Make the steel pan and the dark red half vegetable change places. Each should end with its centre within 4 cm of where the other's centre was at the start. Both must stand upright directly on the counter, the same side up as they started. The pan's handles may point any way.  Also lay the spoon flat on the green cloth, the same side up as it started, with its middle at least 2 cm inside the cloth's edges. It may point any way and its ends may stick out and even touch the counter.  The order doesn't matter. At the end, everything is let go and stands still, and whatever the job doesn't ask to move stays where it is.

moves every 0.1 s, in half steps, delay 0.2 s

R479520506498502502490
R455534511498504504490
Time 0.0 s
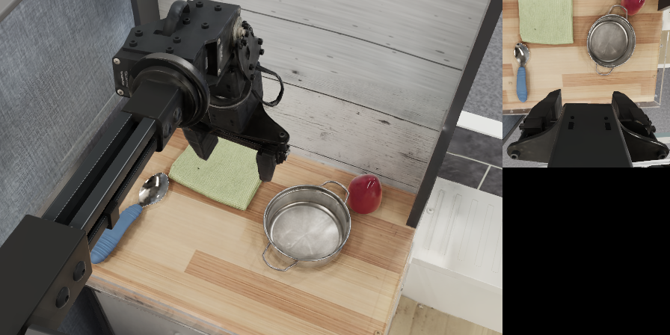C554 R496610334509599509410504542051

R442542514498504504495
R443550510494504503500
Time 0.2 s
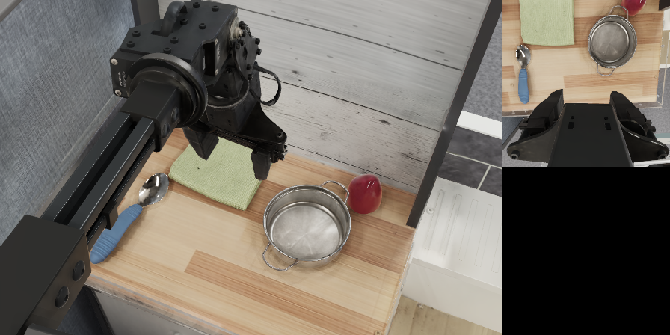C554 R494612335508599510410503544044

R445550510494504503500
R449542509496502504500
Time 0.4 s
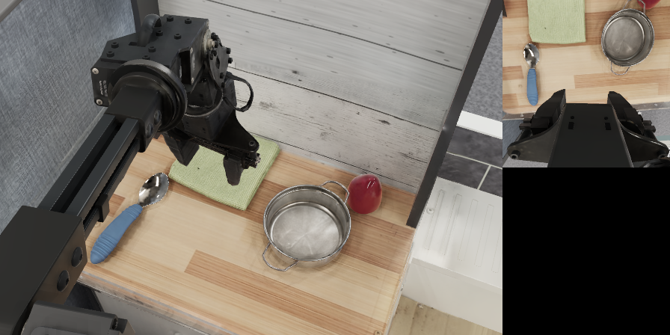C554 R489617337507599509411502546042

R449542509496502504500
R447548510496504504500
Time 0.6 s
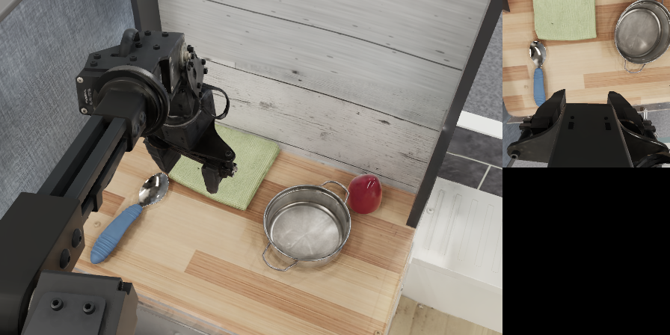C554 R484622338506600507412502547042

R449548509494504503500
R451548509494504503500
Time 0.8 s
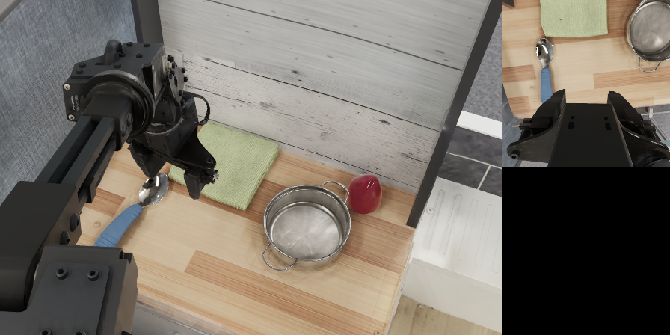C554 R479626340505600507413501549042

R449548509496504504500
R453544507496504504500
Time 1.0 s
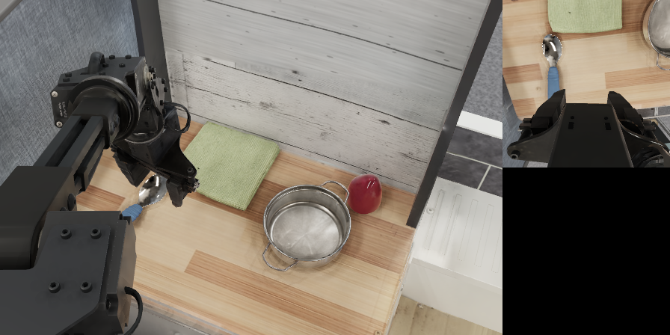C554 R476630340504600505413501550042

R470524503
R475520503496504504500
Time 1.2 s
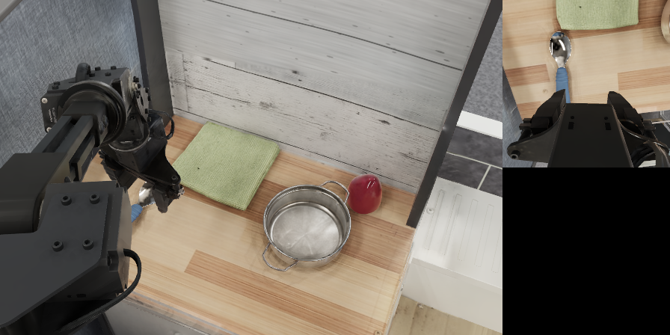C554 R470636342504600504414501551042

R475520505498504504500
R473520507
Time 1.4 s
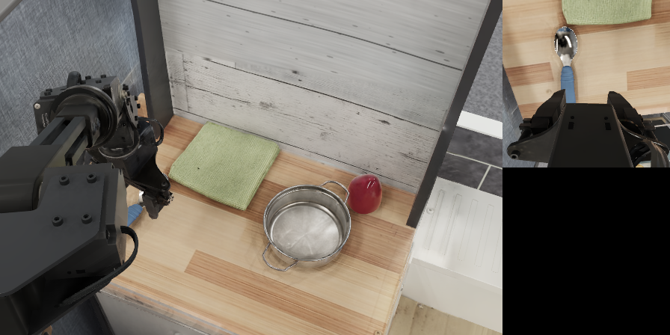C554 R468639342504600502414502551042

R475514505498504504500
R479510504498504504500
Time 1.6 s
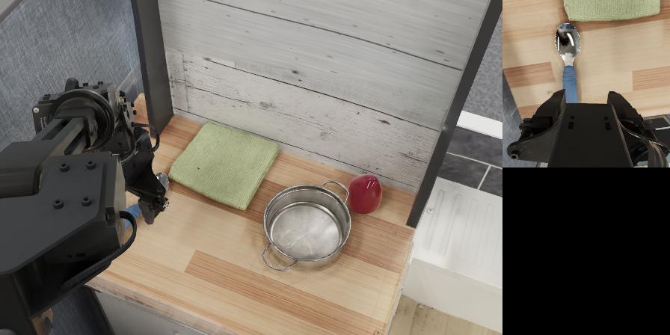C554 R467642342503600501414503551042

R481508504
R481506506
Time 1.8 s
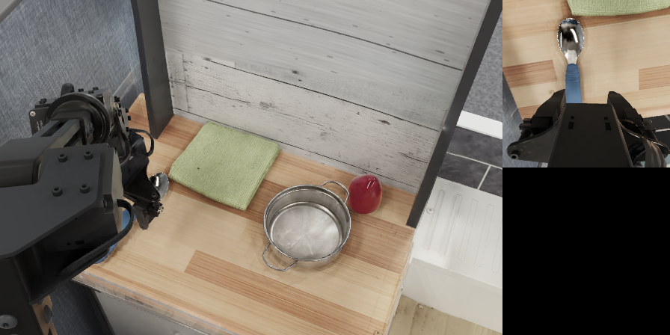C554 R465644342503600499415503552042

R481506506500504502500
R481506506
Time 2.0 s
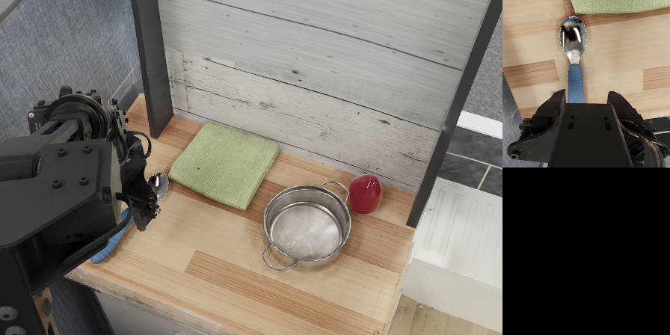C554 R464645342503600499415503552042

R483504504
R488500503
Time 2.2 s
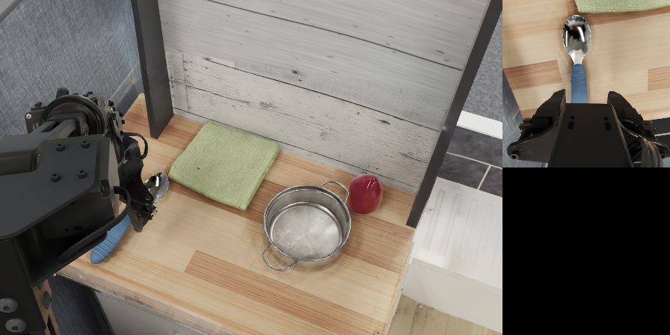C554 R463647343503600499415503552042

R492496503
R492494503
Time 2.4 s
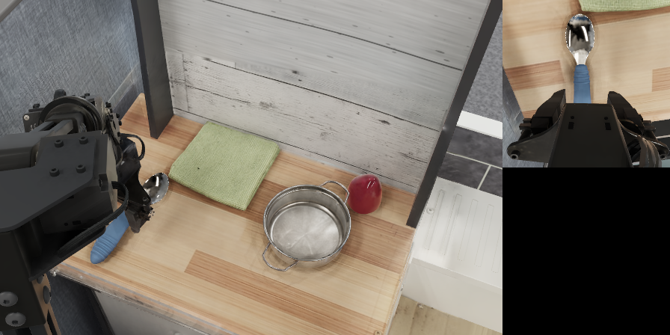C554 R463647343503600499415503552042

R492494503
R492494501
R494496501
